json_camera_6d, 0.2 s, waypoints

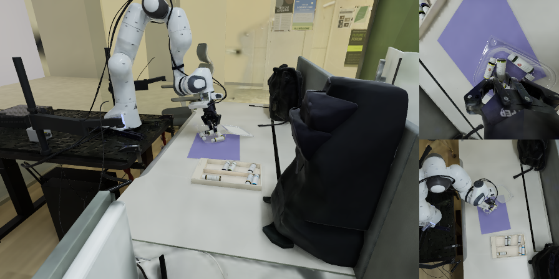R 21 -53 1373, 18 96 24, -73 -4 69, 22. Camera 570, 0 -91 -41
{"arm": {"position": [0.021, -0.053, 1.373], "rotation": [-0.665, 0.293, -0.687, -0.726, -0.036, 0.687], "gripper": 0.022}}

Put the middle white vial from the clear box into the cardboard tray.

{"arm": {"position": [0.008, -0.090, 1.340], "rotation": [-0.678, 0.305, -0.669, -0.718, -0.082, 0.691], "gripper": 0.000}}
